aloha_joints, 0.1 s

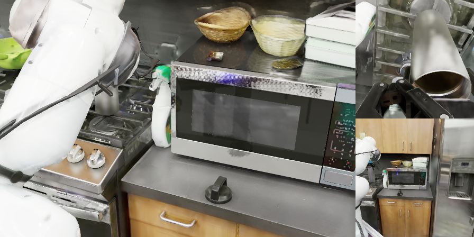R joints 24 48 44 -66 -41 120 26, 526 635 282, 24 20 -95, -67 75 -1, 75. Camera -93 -521 780, 54 69 -47, 79 -62 0
[0.421, 0.831, 0.771, -1.160, -0.710, 2.095, 0.450, 0.85]

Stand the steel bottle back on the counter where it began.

[0.330, 0.706, 0.814, -1.296, -0.658, 2.094, 0.483, 0.39]
